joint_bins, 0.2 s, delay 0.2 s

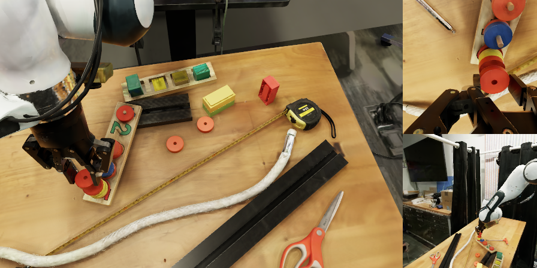R joints -17 39 8 -109 -2 163 -5, 688 -106 87, 27 1 -96, 8 100 4, 36. Camera 869 92 601, -46 0 -89, 0 100 0

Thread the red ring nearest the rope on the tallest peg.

128 128 128 128 128 128 128 1
